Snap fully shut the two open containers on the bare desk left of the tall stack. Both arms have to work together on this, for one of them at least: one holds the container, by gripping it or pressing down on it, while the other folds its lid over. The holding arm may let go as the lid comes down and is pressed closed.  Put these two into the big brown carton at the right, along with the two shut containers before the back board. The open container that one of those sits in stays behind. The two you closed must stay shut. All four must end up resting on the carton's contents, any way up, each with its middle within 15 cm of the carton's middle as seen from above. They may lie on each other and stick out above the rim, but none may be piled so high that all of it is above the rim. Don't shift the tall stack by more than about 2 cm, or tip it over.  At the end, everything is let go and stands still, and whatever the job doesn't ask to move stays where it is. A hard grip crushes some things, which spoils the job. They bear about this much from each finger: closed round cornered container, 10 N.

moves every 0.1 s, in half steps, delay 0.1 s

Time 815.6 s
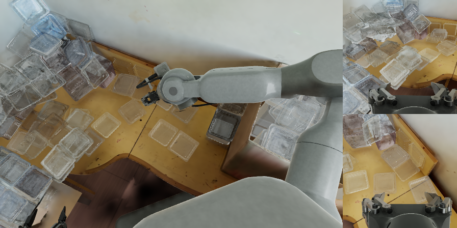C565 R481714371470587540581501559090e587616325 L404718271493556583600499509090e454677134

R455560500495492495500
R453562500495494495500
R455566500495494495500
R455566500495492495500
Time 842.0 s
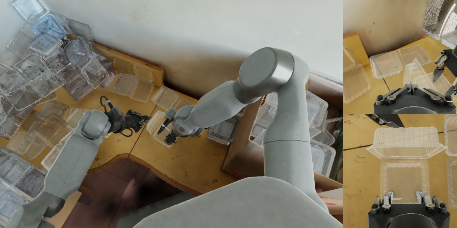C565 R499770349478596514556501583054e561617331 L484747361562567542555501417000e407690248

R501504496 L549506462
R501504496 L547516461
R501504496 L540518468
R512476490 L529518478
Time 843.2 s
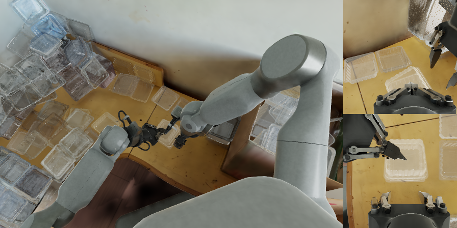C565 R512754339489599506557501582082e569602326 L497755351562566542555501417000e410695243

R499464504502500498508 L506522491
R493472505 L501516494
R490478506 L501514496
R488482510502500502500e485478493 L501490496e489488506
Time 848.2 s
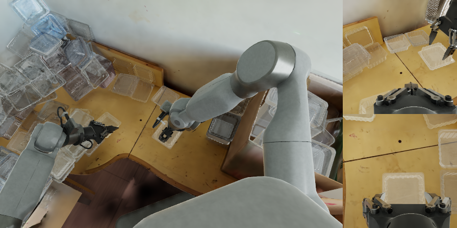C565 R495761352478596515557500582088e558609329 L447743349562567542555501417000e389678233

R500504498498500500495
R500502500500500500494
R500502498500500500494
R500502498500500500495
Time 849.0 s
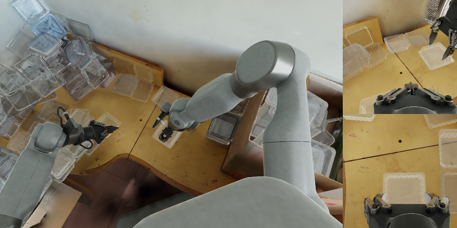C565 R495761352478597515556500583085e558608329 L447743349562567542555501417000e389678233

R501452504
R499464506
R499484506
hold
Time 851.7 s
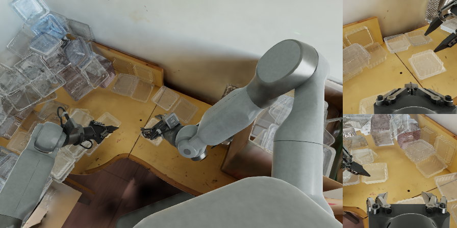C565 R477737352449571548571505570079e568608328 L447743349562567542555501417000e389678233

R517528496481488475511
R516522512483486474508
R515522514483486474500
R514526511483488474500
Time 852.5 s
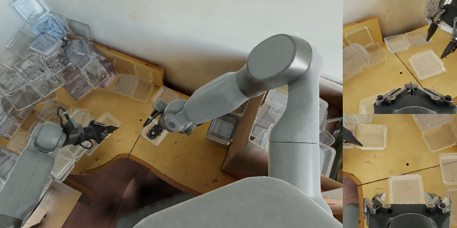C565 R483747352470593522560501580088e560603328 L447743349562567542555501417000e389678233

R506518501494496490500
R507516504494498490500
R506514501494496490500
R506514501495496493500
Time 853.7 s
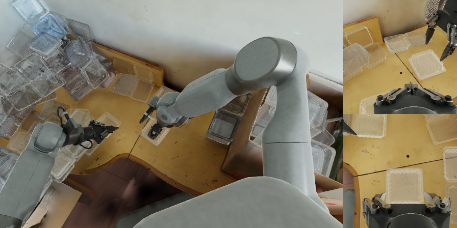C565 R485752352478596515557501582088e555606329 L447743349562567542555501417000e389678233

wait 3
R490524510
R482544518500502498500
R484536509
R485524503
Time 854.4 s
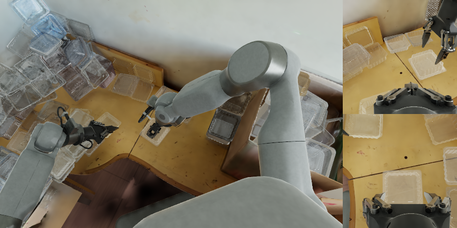C565 R483758355479597515558500581088e553610330 L447743349562567542555501417000e389678233

R489522506e499530506
R491520502e505528507
R497518497
R500510500
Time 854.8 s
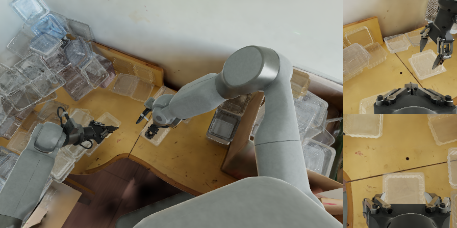C565 R482761355479597515558500582088e552614330 L447743349562567542555501417000e389678233

R500506500
R498502500500500500495
R498502500500500500495
R498500500500500500494
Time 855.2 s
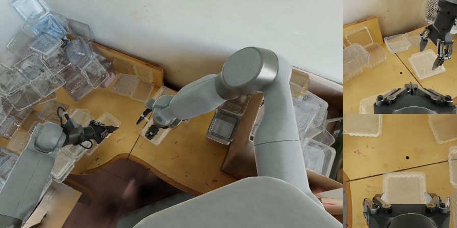C565 R482762356479597515558500582086e551615331 L447743349562567542555501417000e389678233

R498500500500500500494
R498500498500500500495
R498500498500500500507
R498492498
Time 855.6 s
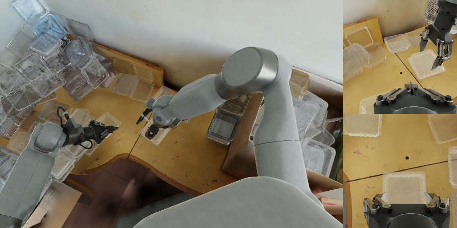C565 R482762356479597515558500581086e552615331 L447743349562567542555501417000e389678233

R498484498
R500466500
R500452502e524472495
R499466506e521482497
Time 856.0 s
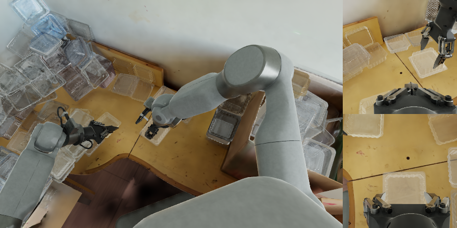C565 R482757355480597515558500582086e553613330 L447743349562567542555501417000e389678233

R497486503
hold
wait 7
R488484508507506514500 L500500500500500500540
R474470515515514526500 L500500500500500500540
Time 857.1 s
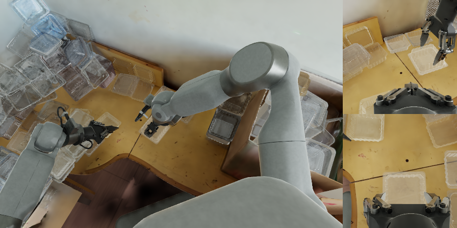C565 R480754356475595518559500581086e557611330 L447743349562567542555501417008e389678233

R475462511516518530500 L500500500500500500540
R474460508516516530500 L500500500500500500540
R477456509514516530500 L500500500500500500540
R477452511513518532500 L500500500500500500537
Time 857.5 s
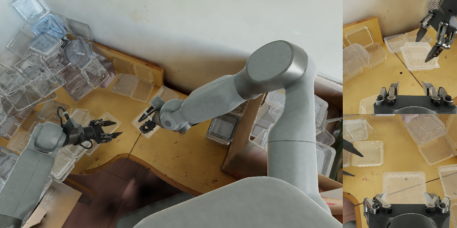C565 R474745360458584534568505573086e565612330 L447743349562567542555501417067e389678233

R479446514513518532500 L500500500500500500522
R481444510512518531500 L500500500500500500510
R483438511510518531500
R484438509510516531500
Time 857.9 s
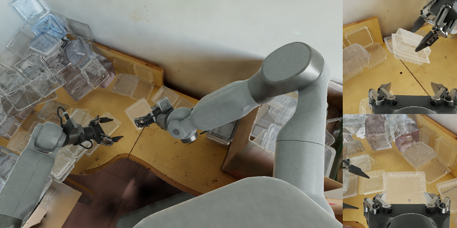C565 R468730364444566550576516563086e574614329 L447743349562567542555501417089e389678233

R490460506506510520500
R495462503502510517500
R493442513505514524500
R494448509503510521500e536520494
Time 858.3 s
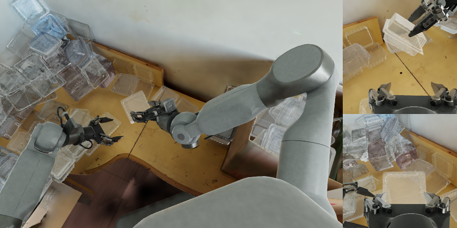C565 R466720366440556556577524558086e579615328 L447743349562567542555501417089e389678233

R496448507503510521500e543522491
R500438510503512525500
R500438508501512523500
R502434511501510523500
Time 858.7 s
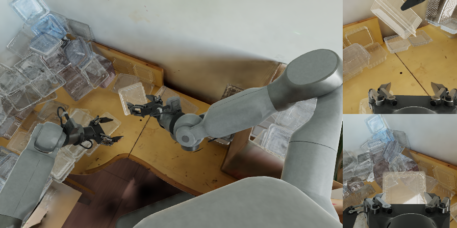C565 R466708368436545562577535553086e587619326 L447743349562567542555501417089e389678233

R502428511501510525500e555528482
R506426511501510525500e560536478
R508458508498508516500
R511458506498506516500
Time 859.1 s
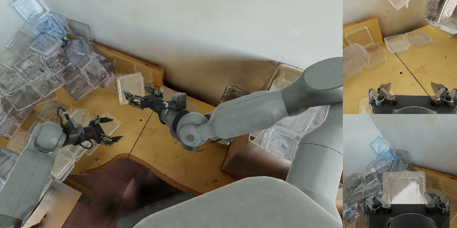C565 R466695370434535566574546549086e596622323 L447743349562567542555501417089e389678233

R513442507498506520500
R517428508497508524500e555528473
R512446509498506518500e544532479
R519456506497506516500
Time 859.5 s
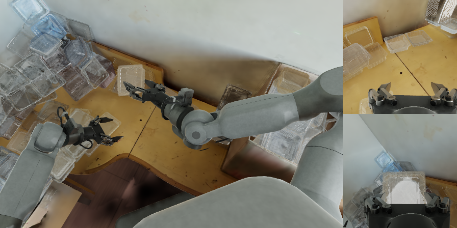C565 R468682372432526569568557546086e603625319 L447743349562567542555501417089e389678233

R524446503498506520500
R526430504499506522500
R521450505498504516500e539524474
R526450504498504516500e542526466
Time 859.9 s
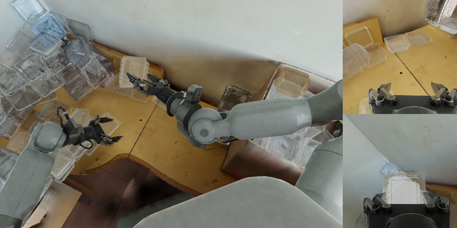C565 R472671372431518570562565544086e611628314 L447743349562567542555501417089e389678233

R539450498498506518500
R544442497500506520500
R533458499499504514500
R542466497500502510500
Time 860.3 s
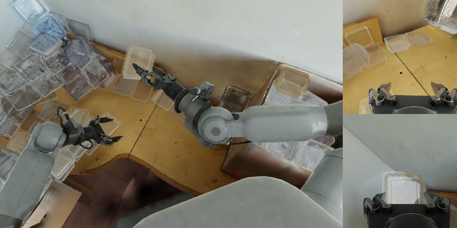C565 R479661371432511572555573541086e619630306 L447743349562567542555501417089e389678233

R551458491501502513500
R563454493503504515500e556516432
R546468496502504511500e540514449
R553482491501504506500
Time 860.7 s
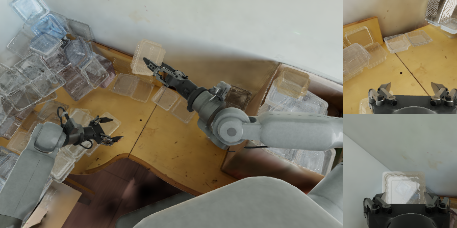C565 R488653370432504573549577542086e628632295 L447743349562567542555501417089e389678233

R559478482503500505500
R571476483503500505500
R575478484505500503500
R578482480506500501500
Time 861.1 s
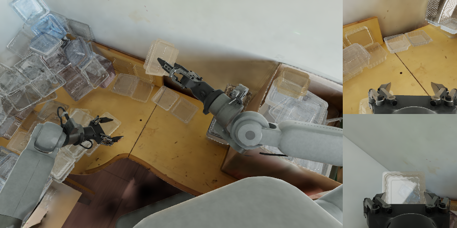C565 R499648365430500571545577545086e637633279 L447743349562567542555501417089e389678233

R578486480504500499500
R579486478507498495500
R579486478510498494500
R580488479507498495500
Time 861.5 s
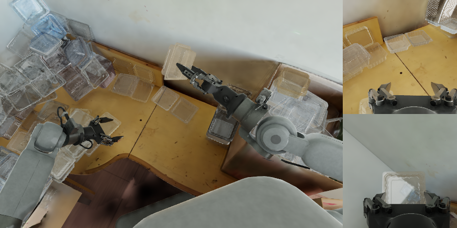C565 R512646359427498568546573551086e643633257 L447743349562567542555501417089e389678233

R579492476506496493500
R581494477506496489500
R582494481509498488500
R580494479509498486500 L499500512502494498500
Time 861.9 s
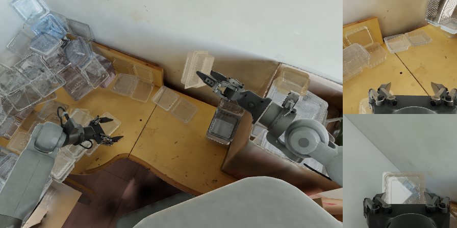C565 R525644352422500563547567558086e644633235 L447743349562567542555501417089e389679232

R579498475507496485500 L499498524502486498500
R579496476507496485500 L500500527503484497500
R579496476506496483500 L506498528503486497500
R577496474507496479500 L502500529503486497500
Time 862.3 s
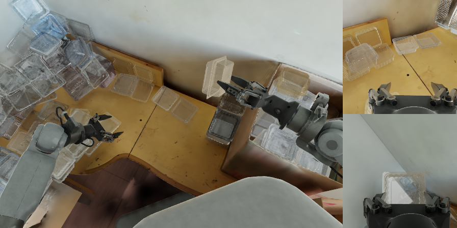C565 R540643344418508557551557565086e640632217 L446743356557565551565502424089e390681232

R578496472507496479500 L504496529503486497500
R574496471507494479500 L500500529503484497500
R574496471507494477500 L502500529503486497500
R574496471507494477500 L504500528503486497500
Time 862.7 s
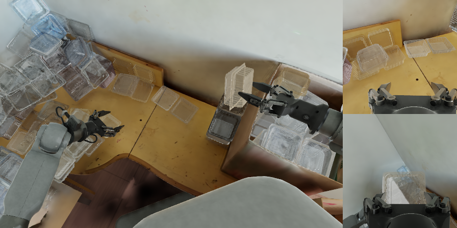C565 R551643337417517552554546571086e636628207 L445742361553563557572502431089e392683233

R572496469505496477500e476436460 L502500529503484497500
R570498468504496474500e471420463 L502500529503484497500
R569508468502496472500 L504498528503486497500e508506508
R568504470504496472500 L504498529503486497500e508506510
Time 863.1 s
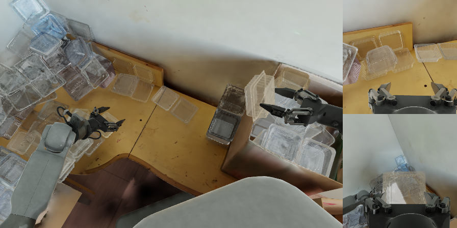C565 R564643330418530549557533575086e631619200 L445742367547560564580502440089e395686234

R567500466504496472500e468434470 L501500531502484498500
R560498470503498476500e464426476 L502498529502486498500
R564508469500498471500 L502500527503486497500
R565506463501496469500 L499500533503482497500
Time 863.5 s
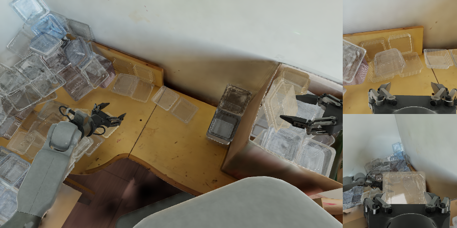C565 R575644322423544546559520578086e626609195 L444741374540558571586503449089e398688235

R555500473501498476500 L503502525503486497500
R553502473502500474500e465456480 L504502529503484497500
R559506466503498470500e460452477 L498502538503478497500e521512517
R566508461500498465500 L503502542503480495500e524510522
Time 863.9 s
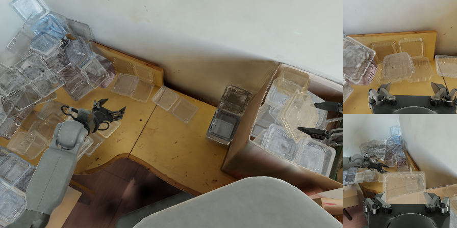C565 R588645314434560545559505580086e619602190 L444741382530555578593501463089e403692238

R566508461500498465500 L501504543505482497500
R564512463498498465500 L500502545505482497500
R564518463496498462500 L503504542503482497500
R555530465494494462500e459452491 L501508541500490498500
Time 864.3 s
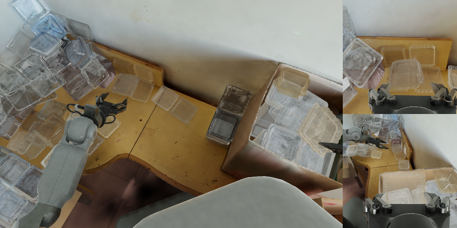C565 R599648308449575543557492582086e613596187 L443741390522553582597501474089e408693243

R547538465490492461500e460448497 L503510542e513486542
R531558472485492466500 L497508542
R516564485485492474500 L500508537
R505558489486492480500 L502508527
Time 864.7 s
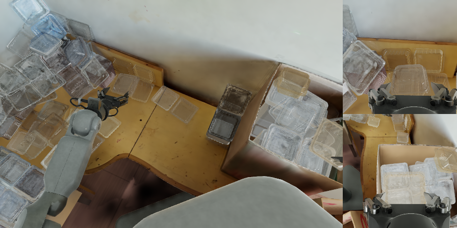C565 R607659303468589533549485586086e608587188 L444743398521553582597500475089e412692250

R497552493488494487500e496466526 L501506523
R497544497491496494500e497470522 L500504518
R497538495493498496500 L503504515
R497532497495498497500 L504502511
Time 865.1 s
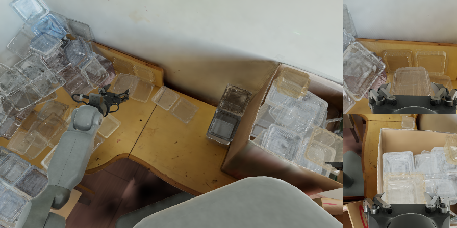C565 R607666302473592529546486587086e608584191 L443744401521553582597500475089e413690254

R495526497495498497500 L504502509e495486513
R496522499 L504500509e493484513
R496518499497498497500 L496502507
R497516497 L495502505
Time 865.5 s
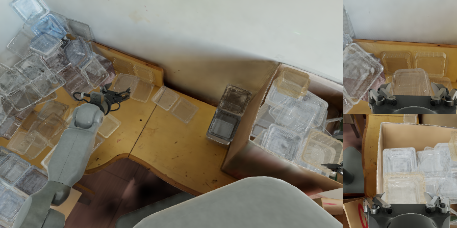C565 R607670302475593527545487588086e608583193 L444744403521553582597501475089e413689256

R497514497 L501502504
R498514500496500499500 L505500507
R498516500e503490513 L505500507
R498512500 L503500505
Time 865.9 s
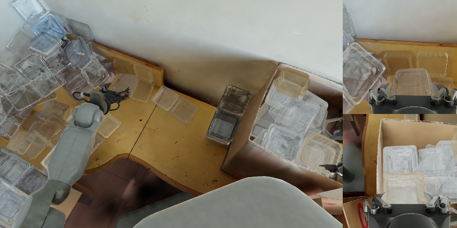C565 R607673302476594526545487588086e609582194 L444744403521553582597500475089e413688256

R497506497 L503498503
R498504498 L504498501e493492505
R498504498 L504498501e493492505
hold
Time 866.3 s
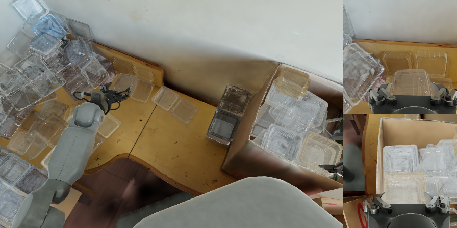C565 R607673302476594525545488588086e609581194 L444744404521553582597500475089e413688257

hold
hold
hold
hold
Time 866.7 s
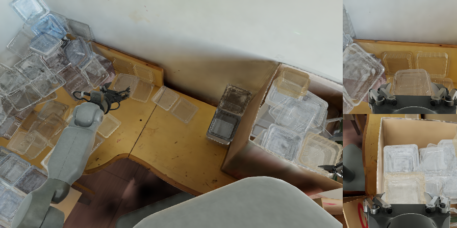C565 R607673302475594525545488588086e609581195 L444744403521553582597501475089e413687257

hold
hold
L506514510498500491500
L511532517496500483500
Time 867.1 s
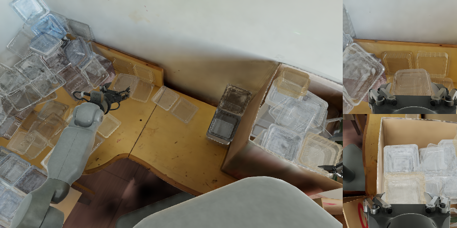C565 R607674302475594525545488588086e609581195 L445745404523552582597498474089e414687258

L508538520497498487500
L500534520
L501522513
L501516504
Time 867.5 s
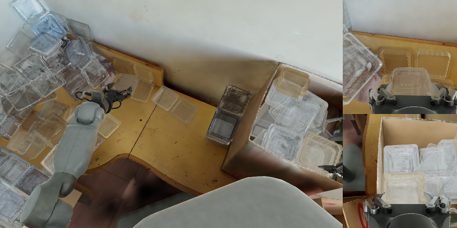C565 R607674302475594525545488588086e609581195 L446751408525552582597492475089e418687262

L500512500
L504510499
R500500500500500500514 L506506499500502500495
L506504499500502500495
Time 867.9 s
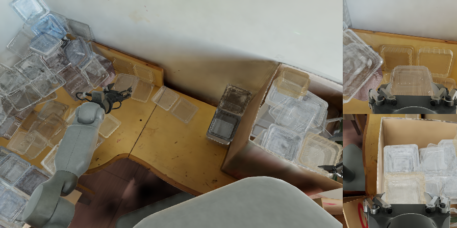C565 R607674302475594525545488588086e609581195 L446752408525552582597492475088e419687263

L504502501500500500494
L504502501500500500494
L504502501500500500495
L502502498500500500495
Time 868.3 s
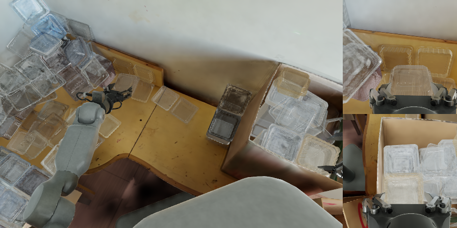C565 R607674302475594525545488588088e609581195 L446752408525552582597493475087e419687263

R500492500 L500488498498500500507
R500484500 L500476498
R502458502 L493460484503500507500
R503438503 L488450469505500513500
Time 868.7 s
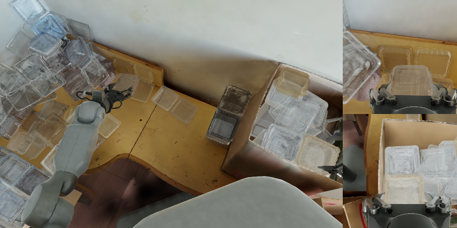C565 R605670302474594524544489589088e608581195 L445748407523553581597494476087e417686261

R509456504 L497470475505502507500e463498471
R509482504 L510486492e483494492
R504494501
R502496502 L498496502
